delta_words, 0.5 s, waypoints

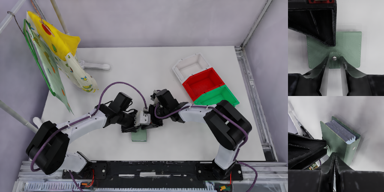R -31 932 338, -77 63 0, 63 77 1, 0. L -67 923 325, 64 77 -3, -2 -2 -100, 20. Camera 972, -3 88 48, 100 3 0

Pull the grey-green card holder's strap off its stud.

R right 4 down 8 cw 1 tipright 2 L left 4 up 8 tipright 19 close 20
